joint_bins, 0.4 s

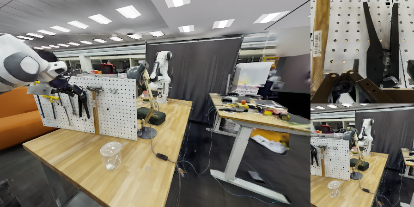R joints -84 -16 112 -146 -8 195 26, 536 287 295, 64 19 -74, -29 96 0, 75. Camera 244 -421 451, 83 46 -30, 49 -87 2

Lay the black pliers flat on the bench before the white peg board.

105 124 149 136 122 128 133 220
